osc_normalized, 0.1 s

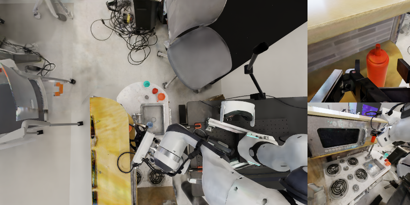R 705 -114 315, 82 -39 -42, -43 -90 -1, 64. Camera 565 -215 1078, 0 -6 -100, -100 0 0

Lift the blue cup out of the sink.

[0.000, 0.000, 0.000, 0.000, 0.000, 0.000, -0.45]
